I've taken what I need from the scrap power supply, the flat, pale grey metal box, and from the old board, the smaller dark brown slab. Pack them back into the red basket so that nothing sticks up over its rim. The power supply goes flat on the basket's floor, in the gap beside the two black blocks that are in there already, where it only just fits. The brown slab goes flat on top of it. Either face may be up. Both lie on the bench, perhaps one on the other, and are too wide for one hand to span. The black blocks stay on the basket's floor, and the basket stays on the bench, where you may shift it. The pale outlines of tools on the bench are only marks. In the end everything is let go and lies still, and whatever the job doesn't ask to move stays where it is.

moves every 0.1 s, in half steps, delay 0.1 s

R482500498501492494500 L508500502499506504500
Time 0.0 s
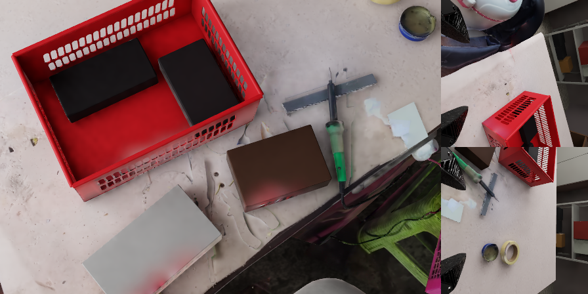C572 R596720342449559563578500563093e593713235 L407724279493561579600501509092e455710170

R462500495503484486500 L516500504496512507500
R438500491507472479500e536488470 L524500504493520513500
R425502488508466475500e554482466 L530498505492526517500
R411506478509458471500 L537502507491532520500
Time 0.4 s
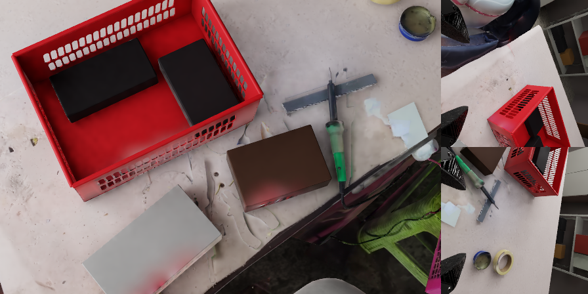C572 R585720341447563557565488575093e597711232 L411724279497564577600509496092e449707167

R396506479511452472500 L542502506490536522500
R386506476512446470500e563474505 L548506506488538522500
R379506474513442470500e571468522 L548506506488540524500
R370512466513436470500 L554508505487546526500
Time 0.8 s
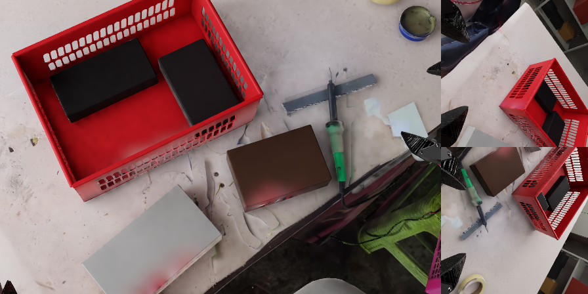C572 R562721337443571542528469591093e607707233 L420725281506570571592523469092e438700162

R366516467515434471500 L555512503489546528500
R366518467519434474500 L555518501489546528500
R364520467520434476500 L558522500487548526500
R366526465522434479500 L556528499487548526500
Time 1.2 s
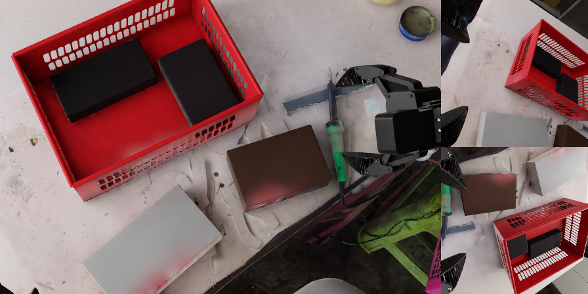C572 R534725330442578523476456587093e613703245 L431727281514577562570536439092e424691161

R368530466525434481500 L552534498489548526500
R377536466525438483500 L550538496490546524500
R381538465527440484500 L547542495490542524500
R391540467526446486500 L544544496492540523500
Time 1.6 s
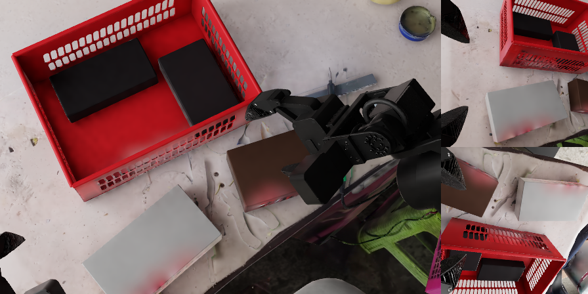C572 R508732322444582512436448556093e608701261 L441734281518584551539542418092e411682167

R397542468526450488500 L545544494493538521500
R410542472525458492500 L537544493494532517500
R420540474522462493500 L534542494494528515500
R439534479518470494500 L524536496495522513500
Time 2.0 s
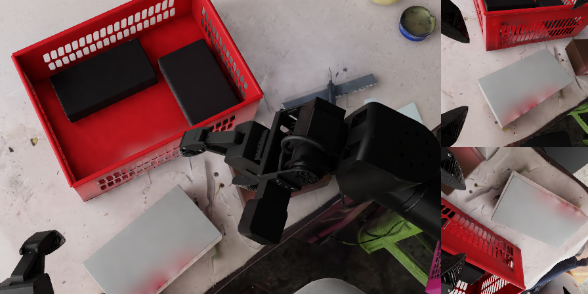C572 R489741316446584509419446522093e599702270 L448743281517588544513542410092e405678174

R452526484516478496500 L522530495496518509500
R477514492509490496500 L511518497499510506500
R493504496 L504506499
hold
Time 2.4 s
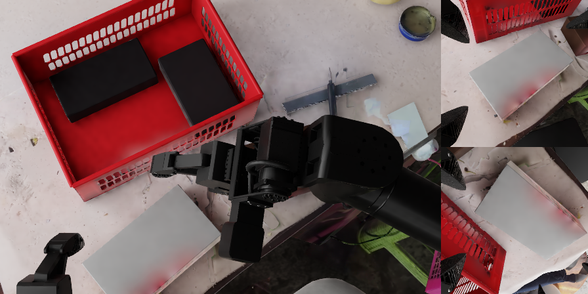C572 R483744314447584510416446511093e594702273 L451746280517590541504541409092e404679177

hold
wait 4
R498514500 L504514501
R496528499 L505528503
R495542495 L511540507
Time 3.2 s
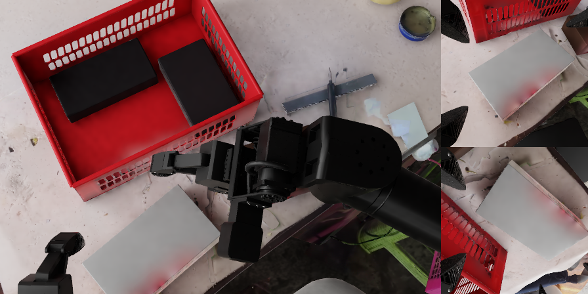C572 R483746314447584511416446511093e594702272 L451749280516590541503541409092e405681177

R492548490 L512544509
R489542485 L516540510
R486534482 L518532511
R482520479 L521516515
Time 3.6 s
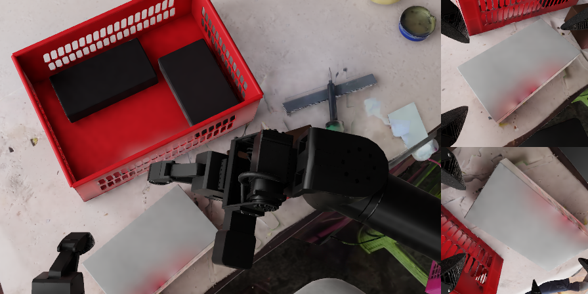C572 R481754312447584511416446511093e592704271 L453757282516590541504541409092e409686179

R481510477498498501500 L522504518
R481500475497496503500 L521496515503500497500
R484498473497496503500 L518492513
R482498471495496503500 L516490512505502497500
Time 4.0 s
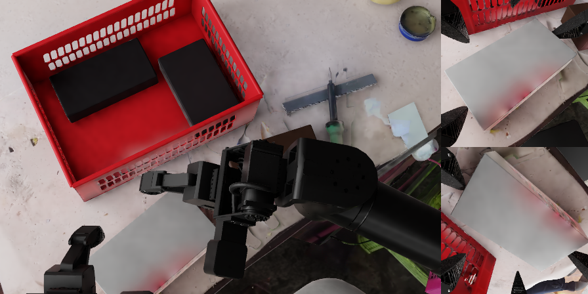C572 R478755310447584510416446510093e591705270 L456758284516590541504541409093e411689181

R478496464495494505500 L519486513505502495500
R478490466494492507500 L519482515507502496500
R475484467494492507500 L519476515507502496500
R477472468494494507500 L519466515507502496500
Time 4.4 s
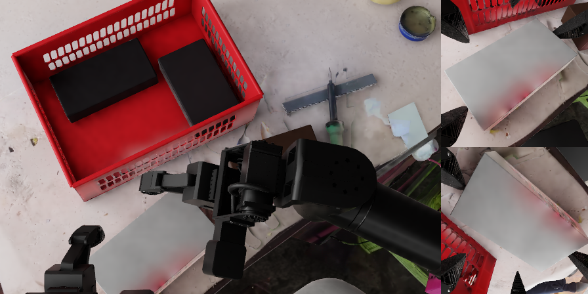C572 R479755310448585510416447511093e590705269 L456758284517590541504541409093e411690181

R477462468496494507500 L517456514507502496500
R475458469496494509500 L515452516507502498500
R475462469496492509500 L515454516507502498500
R476472471496494507500 L514464518509502496500
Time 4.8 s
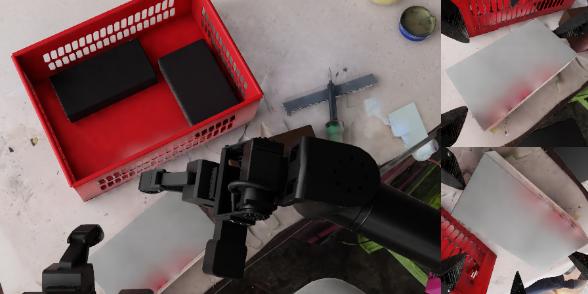C572 R479750310448585510416447511093e590705270 L456753284517590540504540408093e410689181

R477480470496494507500 L515474516509502496500
R477486470496494507500 L515480516509502498500
R477488470494494507500 L515480516507502498500
R477488470494492507500 L517480514507502496500
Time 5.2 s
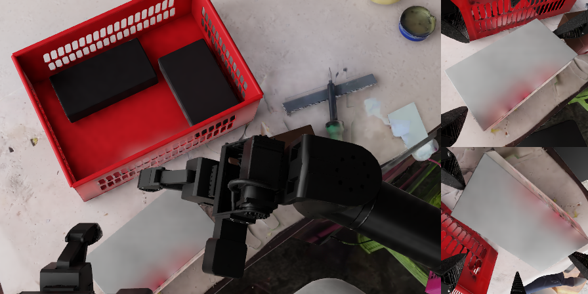C572 R479749310448585510416447511093e590705270 L456752284516590541504540409093e410689181

R477488470496494509500 L517482514507502496500
R477488470496494507500 L517482514507502498500
R477490470496494507500 L517482514507502498500
R477490470496494507500 L517482516507502496500
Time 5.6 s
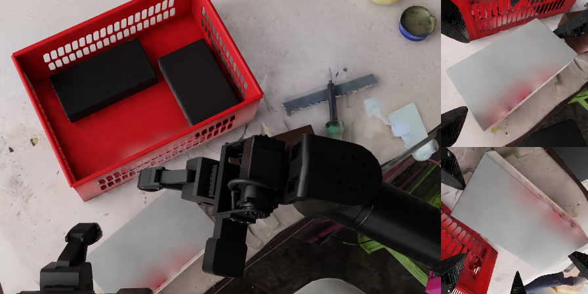C572 R478749310448585510416447511093e590705270 L456752284516590540504540409093e410689182

R477490470496494507500 L517480516507502496500
R477490470496492507500 L517480516509502496500
R477488470496492507500 L515482516509502496500
R477490470496494507500 L515482516507502498500
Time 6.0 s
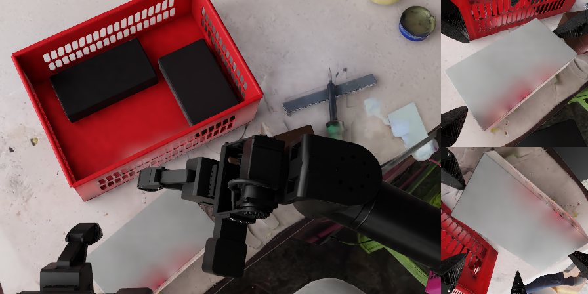C572 R478749310448585510416447511093e590705270 L456752284517590541504541409093e410689182

R477490468494494507500 L515480514507504498500
R477490468494494507500 L517482514507502496500
R477490470496494507500 L517482514507502496500
R477490470496494507500 L515482516507502498500
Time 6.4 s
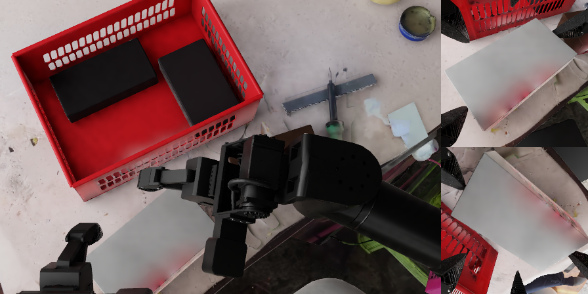C572 R479749310448585510416447511093e590705270 L456752284517590540504540409093e410689182

R477490470496492507500 L515482516507502498500
R477490470496492507500 L515482516509502496500
R477490470496494507500 L517482514507502496500
R477490468494494507500 L515482514507502498500
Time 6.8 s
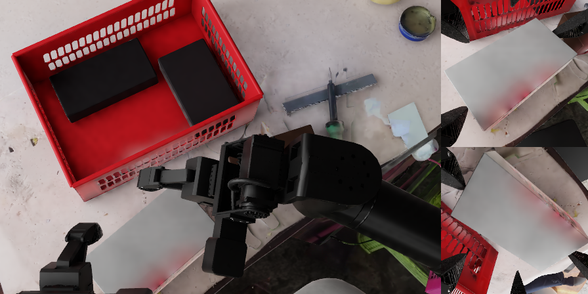C572 R478749310448585510416447511093e590705270 L456752284517590541504541409093e410689182

R477490468494494507500 L515482514507502498500
R477490470496494507500 L517482514507502496500
R477490470496494507500 L517482514507502496500
R479478468494492507500 L515470514507502498500
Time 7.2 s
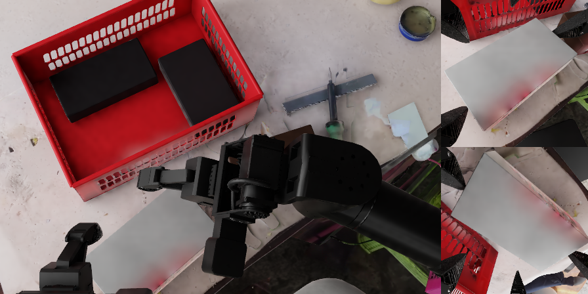C572 R478749310448585510416447511093e590704270 L456752284517590540504540409093e410688182

R479468468494492507500 L515460514507502498500
R478442472496492509500 L512434517509502498500
R478422472496492509500 L510416517509502498500
R477406476496492509500 L508402518508500500500
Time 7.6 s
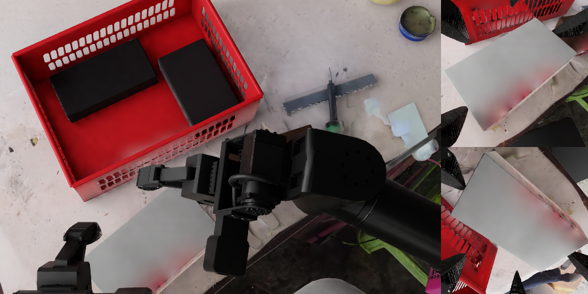C572 R479741309448585509416447510093e589704272 L457744284517590539503539408093e409688184

R477402476496490509500 L508398516508500500500
R480402491498492510500 L509400529509502498500
R481406502498494510500 L506404541508504500500
R483422520498498508500 L505418563509506498500
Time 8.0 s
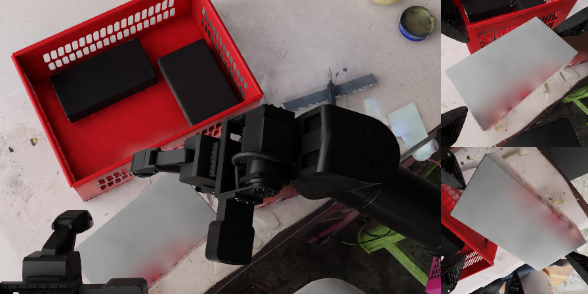C572 R479724311447584507416446509093e587701277 L456727286516591538503538408093e407687191

R483438535498502508500 L506434578509510498500
R482462549498504508500e494468540 L506458592507512498500
R483480560497506505500e498466541 L508476603507512498500
R484490566497506505500 L510484612504512499500e508492593
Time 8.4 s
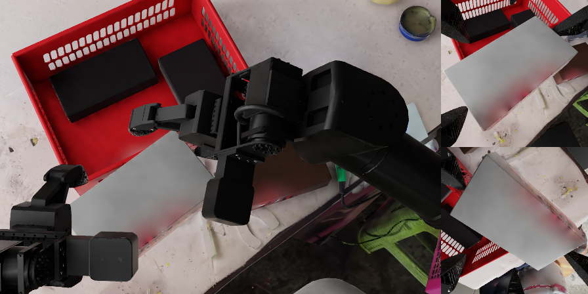C572 R479717325447584511417446515093e584696284 L455720301519591538496539408093e408688206

R483492568499508506500 L511486616504512501500e509482599
R482490572499508506500 L512484620506512501500
R480488573499508506500 L515486617504514501500
R477488568501508506500 L518486611502512500500
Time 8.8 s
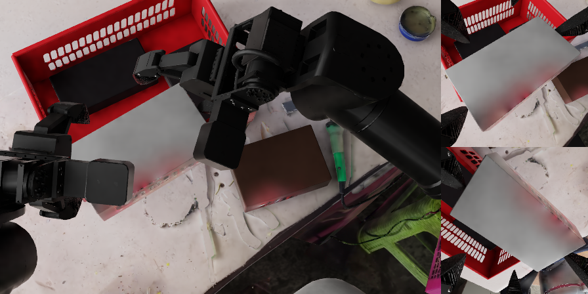C572 R480717343448584516419446523093e582690291 L453720323519592535487537408093e411685224

R476486564501508504500 L519488606501510502500
R477488552499506504500 L525488593502510500500e526466578
R473486541501504506500 L526486580504510501500e523464567
R472488522501500506500 L525486558504510501500
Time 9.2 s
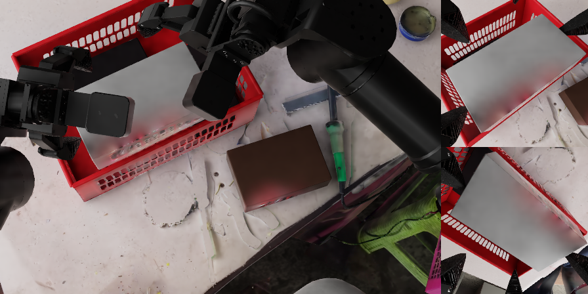C572 R481717359451584521421446530093e578685295 L452720340516593532482535408093e415680238

R471490507501496506500 L531488541503508497500
R471490493501494506500 L531488524503506495500
R471490485499494506500 L532488514505504495500
R472490481499494506500 L533488510505504495500
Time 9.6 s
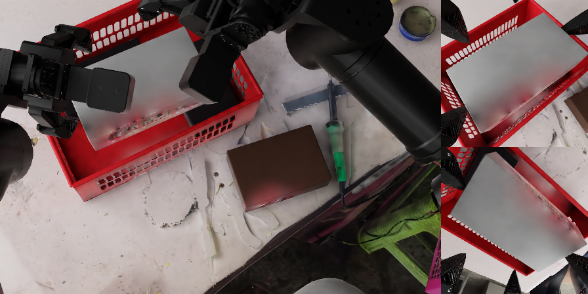C572 R481717362451584522421447531093e576684296 L452720344516594531481534408093e417678243

R472490479499494506500 L533488510505506495500
R472490479499494506500 L533488508505506495500
R472490479501494506500 L533486508505506495500
R472490479501492506500 L533486510505506495500
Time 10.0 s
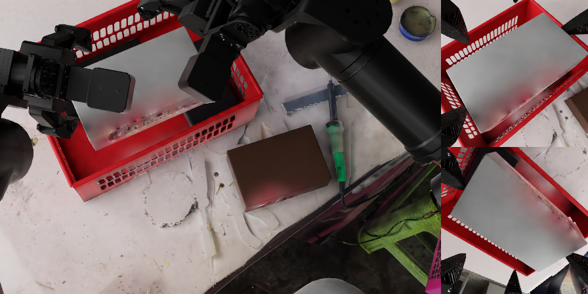C572 R481717362452585523421447531093e576684296 L452720344516594532480534408093e417678243

R470490478498492508500 L533488510505504495500
R472490479498494508500 L533488508505504495500
R472488479498494508500 L533486508505506495500
R472488479498494508500 L533486508505506495500
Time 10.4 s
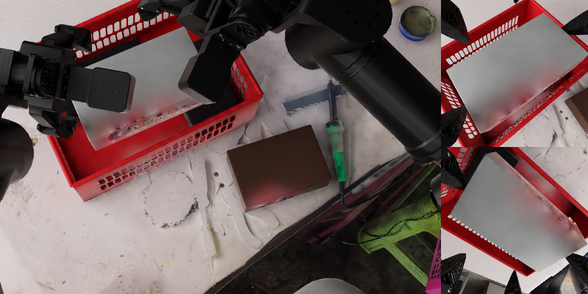C572 R481717362452585523421447531093e576684296 L452721344515594532481534408093e417678243

R470488480499492506500 L533486508505506495500
R467494482501488506500 L531494508505500497500
R465502485501484506500 L529500507504496499500
R467520484499488506500 L531518508502498500500
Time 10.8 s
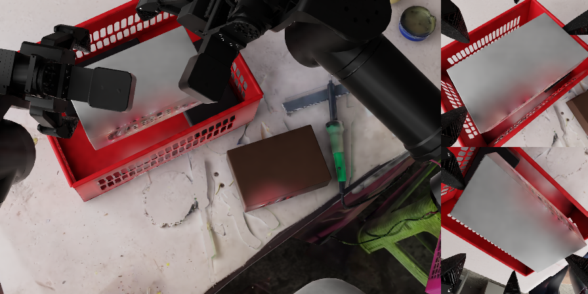C572 R480718363451585522420447528093e576683297 L451722344513594532483534408093e418678243

R469530482499494506500 L533530508500500502500
R470542478499494504500 L531544508499500504500
R473550477499494504500 L531550508499500506500
R471552476499494504500 L529552507499502504500
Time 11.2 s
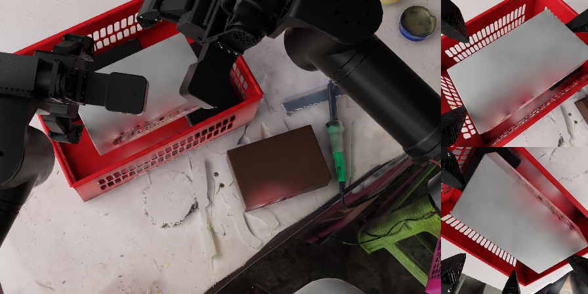C572 R480727364452585522420447528093e575684296 L451731344506595529485530406093e420680244

R471554476497494503500 L531554508499502504500e520508511
R469550476497494503500 L529550509
R470546478499494506500 L531544510502502500500
R469534476499492506500 L529538509
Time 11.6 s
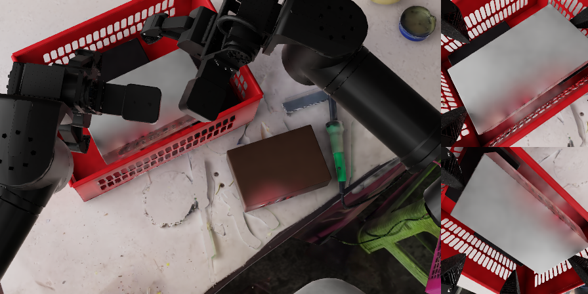C572 R480739364453586523419448528093e574686295 L450743344501596527485527405093e423682245

R471528474499492506500 L531536508
R471510476499490504500 L527526509503502497500
R475500477500490502500 L525522508500498498500
R476492482500488502500 L524520510502498499500
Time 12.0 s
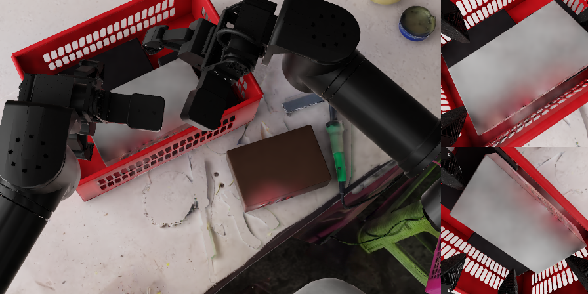C572 R480744363454586522418450526093e574686295 L450751344500597526487526404093e425684244

R478494480500488502500e499484512 L522520510502498499500
R482494481498490501500e499484512 L523520508500498498500
R486496482498490500500 L523518508500498498500
R487498485498492500500 L523512508
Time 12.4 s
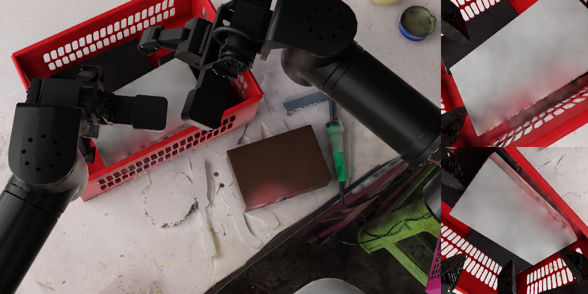C572 R479743362454587520416451521093e574684296 L449756344497597525491525404093e427686245

R487500486498494500500 L522506510502500499500
R496502493 L511504505500498500500
R504502501500500500500 L504504499
R509502504 L500502498
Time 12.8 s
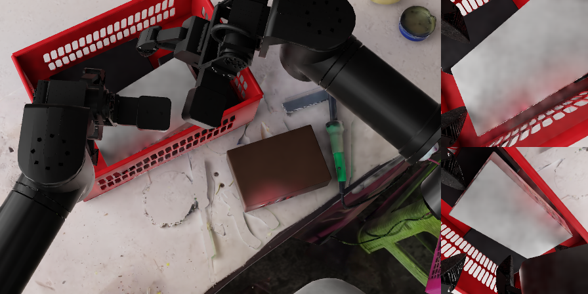C572 R479742362455587519415451520093e573683297 L449758344496597524492524403093e429686246

R513502507 L495504497500498500500
R509502504 L495502497
hold
hold
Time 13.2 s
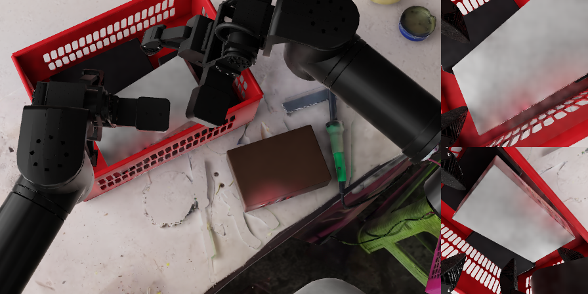C572 R480743363455587519415452520093e574683297 L449759344496597524492524403093e428686245

hold
L500492500
L500482500
L500462502502502499500
R500500500 L499444504503502497500
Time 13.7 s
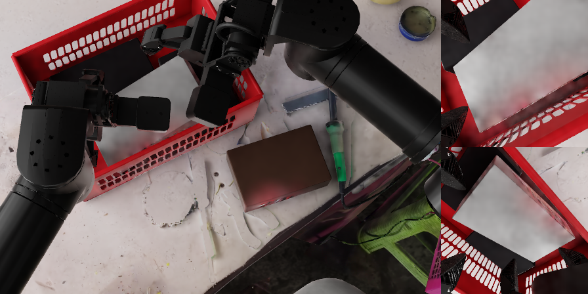C572 R480743363455587519415452520093e574683297 L449755343496597524492524403093e427685245

R493502496 L499432504503502495500
R485504492 L501426504505502495500
R474506487 L501426504505502497500
R471510483 L503428505503502497500
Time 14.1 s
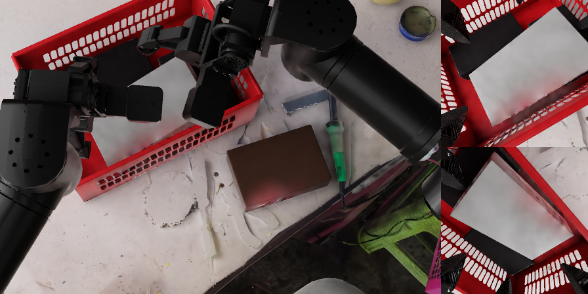C572 R478743362455587519415451520093e572683297 L449742343499597526491526404093e423682245

R466512479500498502500 L503436505503502495500
R464512479 L501444506505502495500
R468512480 L500466502
R470510480 L501482502503502497500
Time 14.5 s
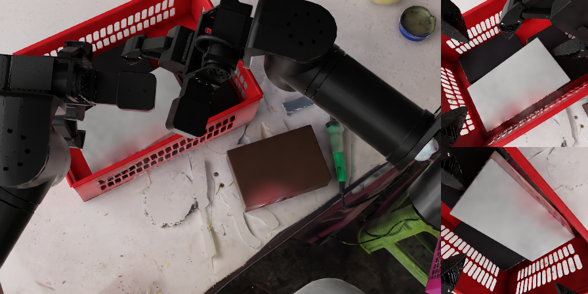C572 R471745358454587519415450520093e569684296 L449731344502596528490528404093e421680245

R477508486e489494503 L502492500
R482508489e494490507 L500496500
R495504497 Le492490500
Le492490500
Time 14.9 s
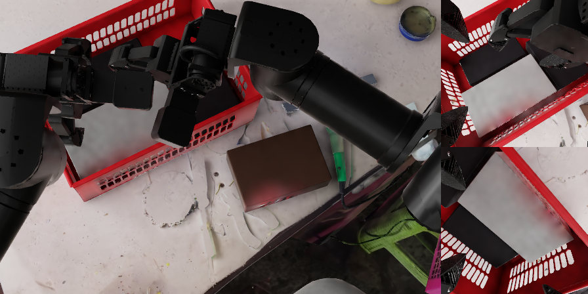C572 R468746356454587518415450520093e567683296 L450731344504596528490529405093e420679245

hold
hold
hold
hold
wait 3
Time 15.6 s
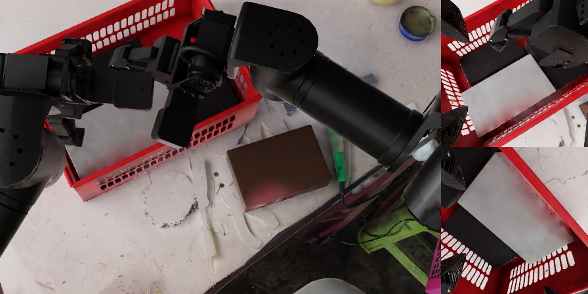C572 R468746356454587519415451520093e568683296 L450731344504596528490529405093e419678245

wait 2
R504486499 L495488503502502499500
R511472497498502501500 L491476504
R521456497 L502462500506506499500
R532450496498504500500 L519456497507508498500
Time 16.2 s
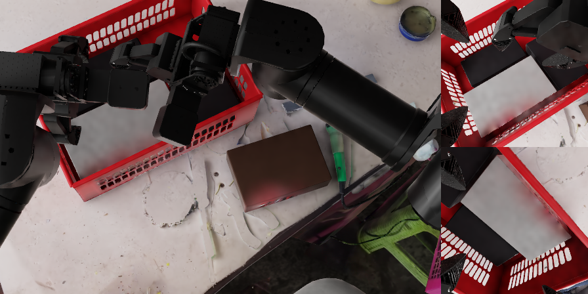C572 R470741355454587518416451521093e571683296 L449727344505595531488531406093e418677244

R543442494498506501500 L543466486507510498500
R550440490498506501500 L556474481509512498500
R567444486498508501500 L572488474509514496500e496506491
R577446482498506501500 L577498472509514496500e498508491
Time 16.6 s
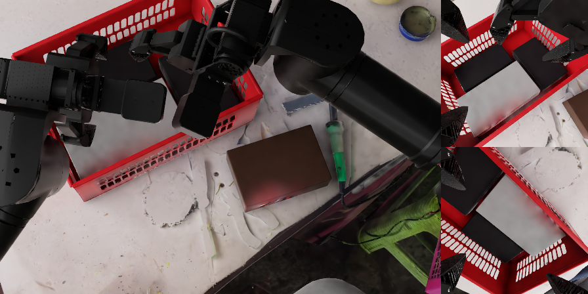C572 R481729353454587518417451526093e582684295 L460721341510593536482537409093e417678243

R591460481498506501500 L582506469509514498500
R597468481500508502500 L586512468509514498500
R607486477498508501500 L593520467509516496500
R607498475496508501500 L594524468509518496500
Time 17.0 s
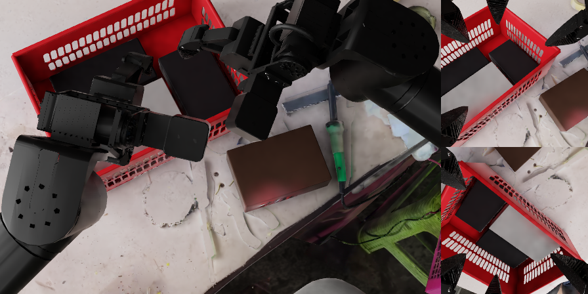C572 R501722349454587519419451531093e599684290 L477722335515590542474544414093e419682241

R609516477496510499500 L591530467509516496500
R604526478498508500500 L588534468509514496500
R596542478498508500500e576494441 L582544469507514498500
R588552478498508500500e566492442 L577548470507514498500
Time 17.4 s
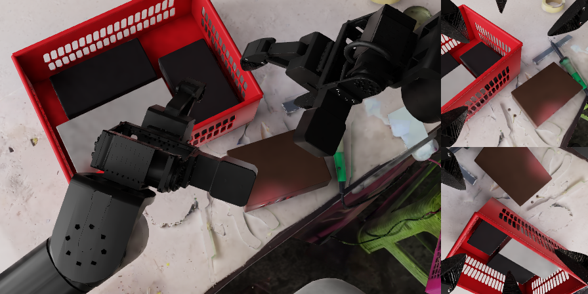C572 R521726345455587520421451537093e617682280 L494729330521586546466551421093e423688239

R573562479496506501500 L564552475507512498500
R565564485496506499500 L555556476505512497500
R550564490496506499500 L537556482505510497500
R537562491 L526554488504508499500
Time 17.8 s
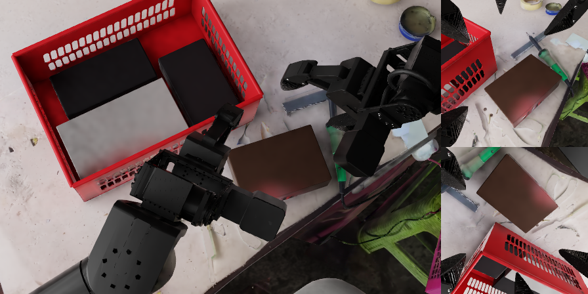C572 R534738341455587520423451541093e626680272 L505739326527583549461556427093e426693236

R524552494498504500500 L512546493
R517544496 L505538495500504500500
R508524500 L505520497
R504510499 L499510496
